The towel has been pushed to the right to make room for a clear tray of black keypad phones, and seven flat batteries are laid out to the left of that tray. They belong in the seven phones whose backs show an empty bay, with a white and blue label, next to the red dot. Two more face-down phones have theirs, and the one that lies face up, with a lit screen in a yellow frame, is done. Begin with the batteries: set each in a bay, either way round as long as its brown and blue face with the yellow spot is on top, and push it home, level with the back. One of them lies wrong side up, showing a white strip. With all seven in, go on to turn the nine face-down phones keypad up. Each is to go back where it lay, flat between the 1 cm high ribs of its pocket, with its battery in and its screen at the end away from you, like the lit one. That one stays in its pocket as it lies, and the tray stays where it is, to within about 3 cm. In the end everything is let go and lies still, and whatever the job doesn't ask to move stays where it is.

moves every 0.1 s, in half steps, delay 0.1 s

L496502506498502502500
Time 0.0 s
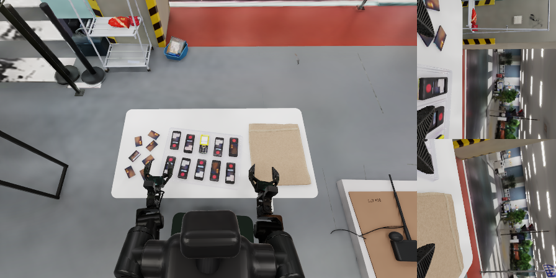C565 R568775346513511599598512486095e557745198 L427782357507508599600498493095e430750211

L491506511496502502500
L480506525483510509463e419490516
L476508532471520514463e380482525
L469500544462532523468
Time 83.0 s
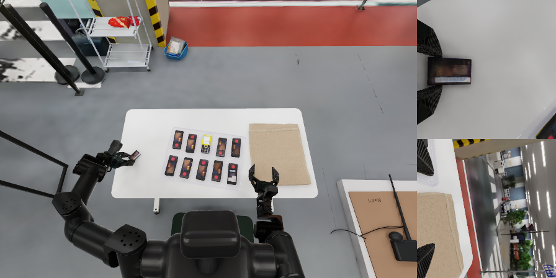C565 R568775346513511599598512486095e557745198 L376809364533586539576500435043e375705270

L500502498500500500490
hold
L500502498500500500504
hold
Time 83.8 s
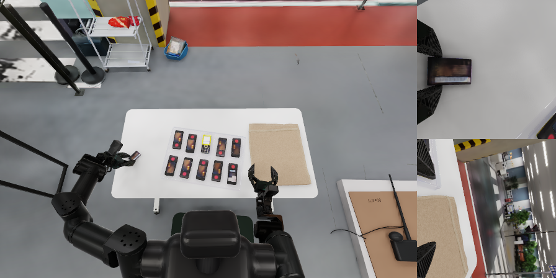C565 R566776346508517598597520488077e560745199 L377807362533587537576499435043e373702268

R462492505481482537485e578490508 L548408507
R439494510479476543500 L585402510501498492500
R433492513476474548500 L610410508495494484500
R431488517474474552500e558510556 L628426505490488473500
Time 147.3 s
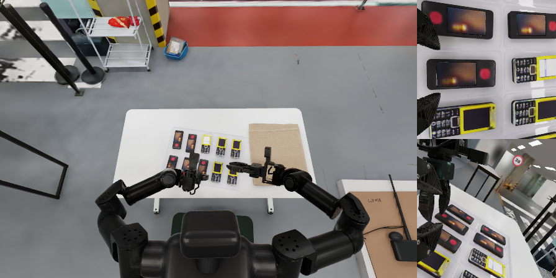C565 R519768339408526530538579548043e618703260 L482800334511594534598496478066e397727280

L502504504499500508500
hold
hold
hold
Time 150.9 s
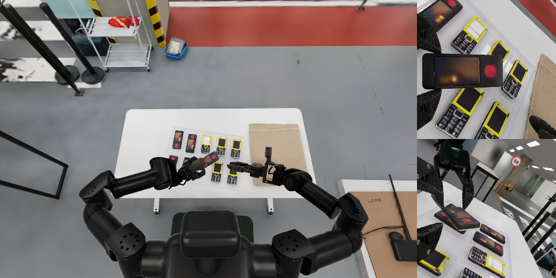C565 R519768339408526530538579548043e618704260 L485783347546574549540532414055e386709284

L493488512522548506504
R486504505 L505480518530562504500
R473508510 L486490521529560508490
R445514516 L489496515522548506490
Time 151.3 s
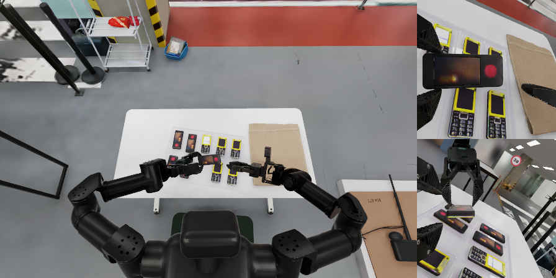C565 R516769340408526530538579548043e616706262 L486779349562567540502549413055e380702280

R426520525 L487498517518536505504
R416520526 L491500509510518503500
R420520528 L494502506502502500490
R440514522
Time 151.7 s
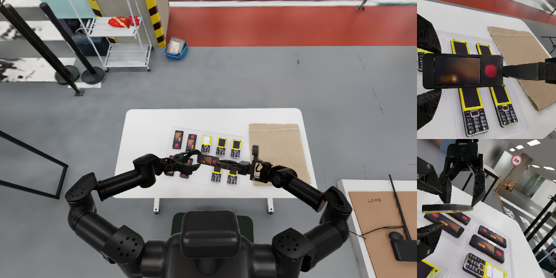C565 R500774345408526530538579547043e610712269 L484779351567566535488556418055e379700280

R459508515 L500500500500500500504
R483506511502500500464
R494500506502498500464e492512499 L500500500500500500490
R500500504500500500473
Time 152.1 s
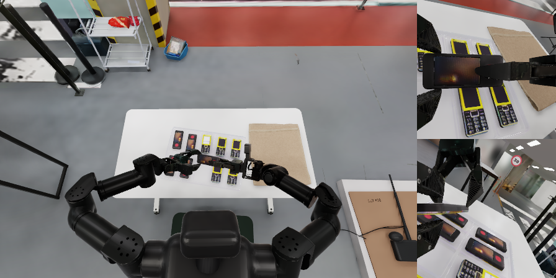C565 R495775347408526530538579548016e606716272 L484779351567566535488556418055e379700280

R498496504500500500491 L500500500500500500504
R500498504500500500495
R500498504500500500495 L502500500500500500490
R500498504500500500495 L502500500500500500533
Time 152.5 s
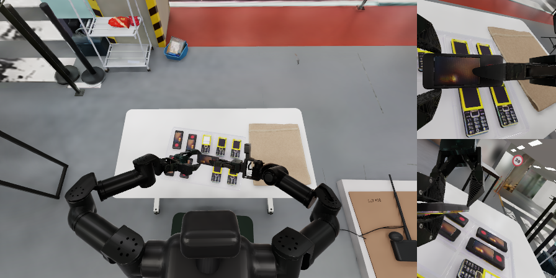C565 R495775347408526529538579548013e606717272 L484779351566566535488556418055e379700280

L502498498500500500534
R500496502514496497490 L502498498500500500527
R498498500527492492490 L500500500500500500511
R496500496557484482490
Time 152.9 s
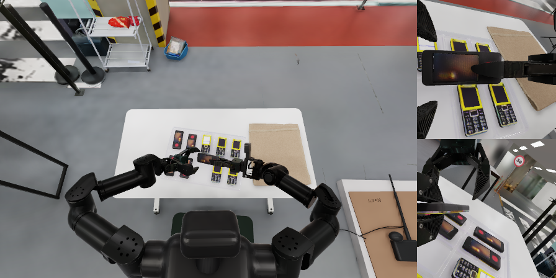C565 R495775348408526530539573557013e606717272 L485779351567566535488556418087e379700280

R498502494582476474490
R499502490594472471490
R501504492603470467490
R500506494603470465490
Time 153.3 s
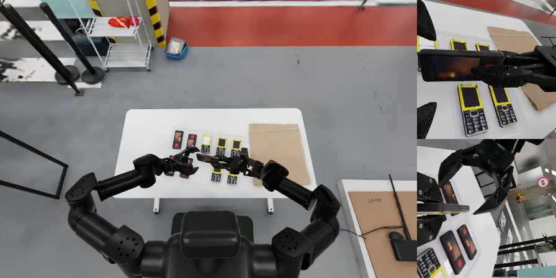C565 R495774348408525530532506594013e605718271 L485779351567566535488556418088e379700280

R500506496603470465490e488520497
R500502500605470468490e486518501
R504502504607472468490
R504500504601472467490
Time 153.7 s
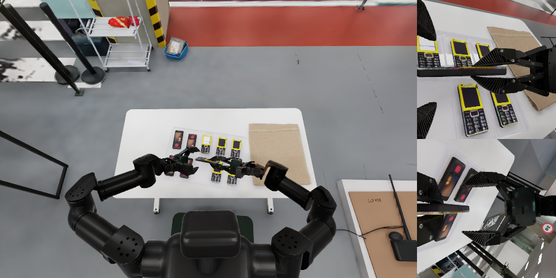C565 R495775347408526529503432573013e603720272 L484779351567566535488556418088e379700280

R502496504562482480490
R500492506563482483490
R500500502590476472490
R498492502561484482490
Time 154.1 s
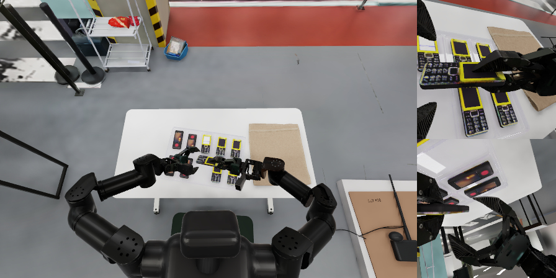C565 R495776347408527529479404520013e603719273 L484779351567566535488556418088e379700280

R498488502564482481490e507502490
R500496502582476474490e507502488
R500494502584476476490
R498494500557484484490
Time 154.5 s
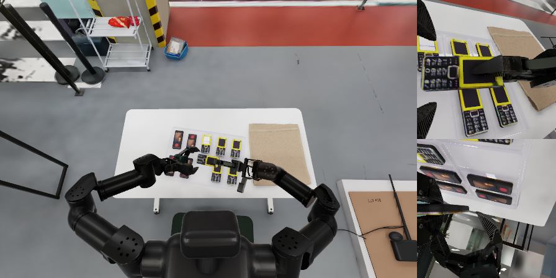C565 R495775348408527529464414465013e605718272 L484779351567566535488556418088e379700280

R498498494533490490490
R498500494514496495490
hold
hold
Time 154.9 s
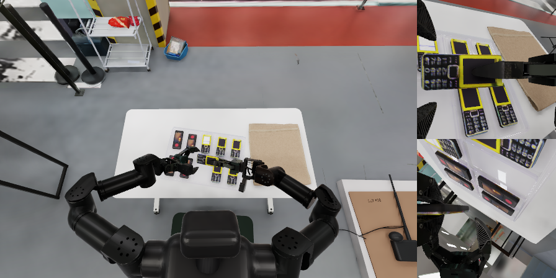C565 R495774348408526529462421452013e605718271 L484779351567566535488556418088e379700280

hold
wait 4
L502502500500500500490
L502506500498498498490
L502506500498498498492
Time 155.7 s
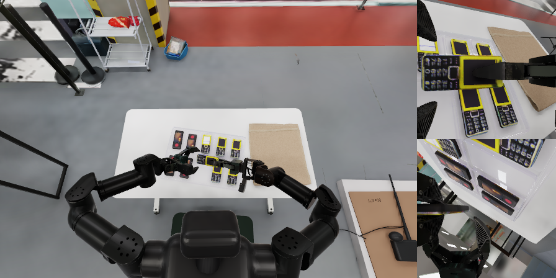C565 R495774347408526529462421452013e605718271 L485779351567566535489556418081e379701280

L502508498
L502504498500500500469
L502504498500500500470
L502502498500500500477
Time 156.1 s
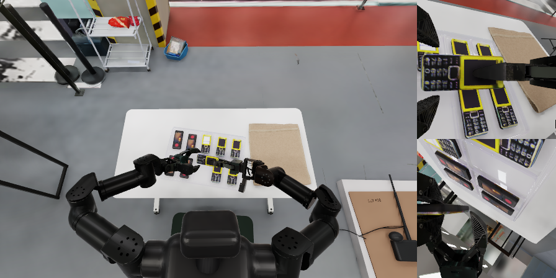C565 R495774348408526529462421452013e605718271 L485780351567565535489555417057e379701280

L502502498500500500491
L502502498500500500493
L502502500500500500493
R500500500500500500530 L500500500500500500493
R500500500500500500530
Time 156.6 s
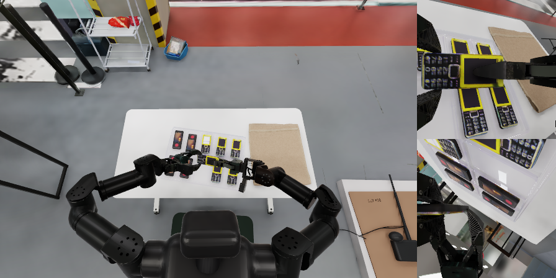C565 R495774348408526529462421452016e606717271 L485780351567566535490555417055e379701280

R523494494500500500525
R545488485500500500510
R586480476 L500502494
R609470468 L499502490
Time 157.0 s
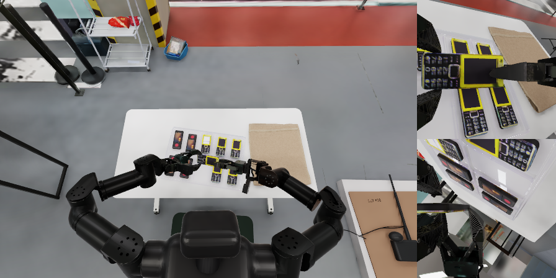C565 R504772344408526528463421452041e610713267 L485780351567565536490556418055e379701280

R596478475 L497506484492484499490
R565484483 L495508482484468497490
R531492490 L504506468476454494504
R512498501 L502508468472440494500
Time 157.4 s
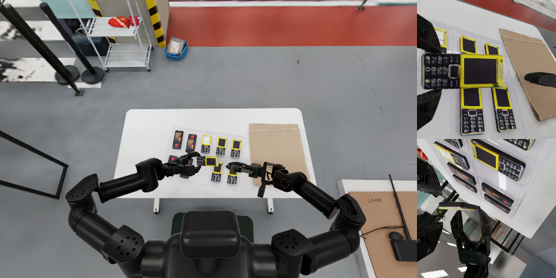C565 R519768340408527529462421452041e617706260 L482783349558569544511546412055e380703280

L511512459466434494490
L511516463467432492490
L514506477480456495504
L508520476476450494500
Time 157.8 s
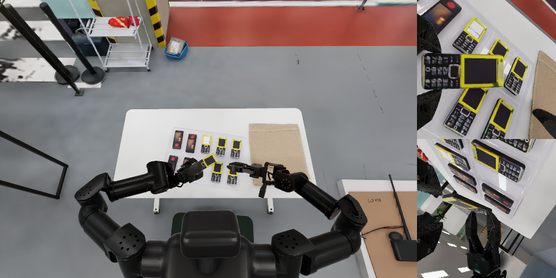C565 R519768339408526529462421452041e618706259 L483786341539577550551527418055e386712282

L498536474464426493490
L504550468460422493490
L506552476463424491504e557576488
L506552478469436492500e547562483
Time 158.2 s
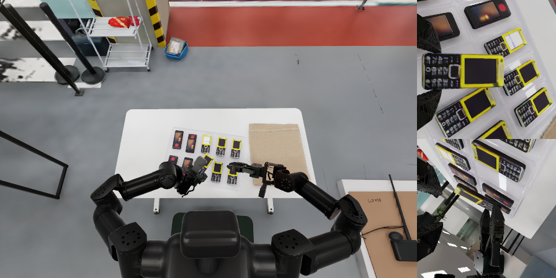C565 R519768340408526529462421452041e618706259 L482794337515588544589507455055e396723283

L503550482472444494490
L503542488480464497490
L504538494490480497504
L500530498496490500500
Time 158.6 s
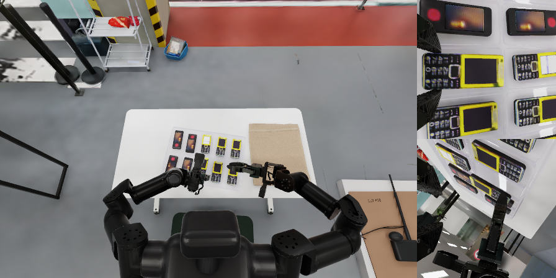C565 R519768340408526529462421452041e618706259 L482803334506594535598500481055e402731281

L500526496498498500490
L502518498e498494506
L500514498498500500504e497492508
L498506504
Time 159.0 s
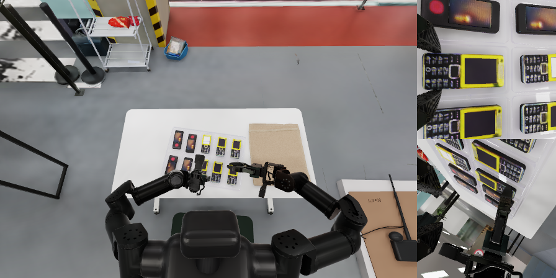C565 R519768340408526529462421452041e618706259 L482807333506594533598500482055e403732280

L498502506502500500490
L500500502502500500514
L500500500500500500509
L500500500500500500506
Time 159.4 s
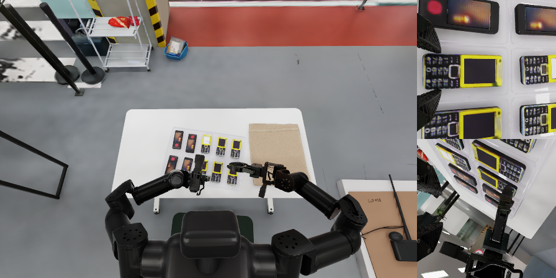C565 R519768340408526529462421452041e618706259 L482807334506594534598500482062e403731281

hold
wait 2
R486504499498506506500 L498482500
R472506500497512510500 L496462502
R438516492495516516500 L463440509
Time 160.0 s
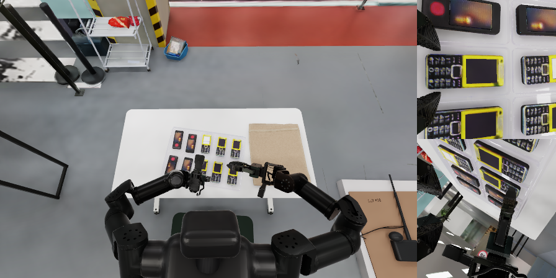C565 R517768341409524534462420454041e616709259 L482804333506594533598500482063e400729280

R419522490494520522500 L431430515500502498500
R395530484492520525500 L396464523502502500500
R383536485492522525500 L386500526
R391532486492522525500 L411524512502500504500e452462476
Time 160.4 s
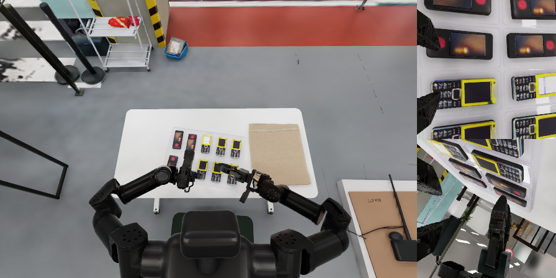C565 R498773342413510549469413462041e609721258 L465797336508594534598499480063e390722278

R409532487492522524500 L448532504e477482486
R436524491493518518500 L480520501
R455518491495514514500 L490508501
R480508497498508506500e475528482
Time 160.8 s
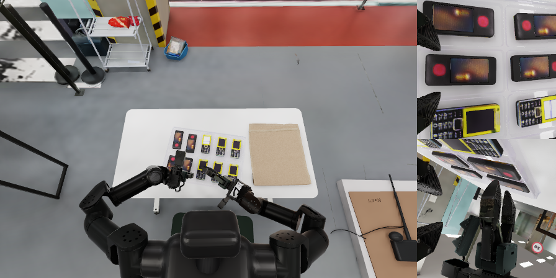C565 R484777341420501560476408470041e598735257 L459801337507594534598500480063e385719276

R490504493
hold
R498496500
R496498498
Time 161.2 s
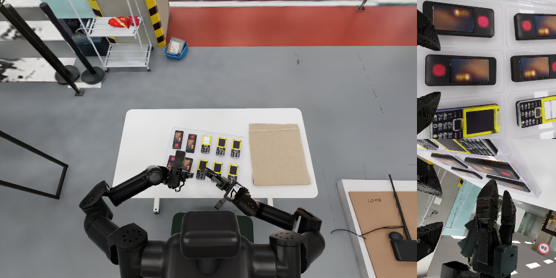C565 R483778340421501561477407471041e596737255 L458801337506594534598500480063e386719276

R496498498
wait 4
L500510500498500500505
L500522500498500500505
L502526500
L502528500
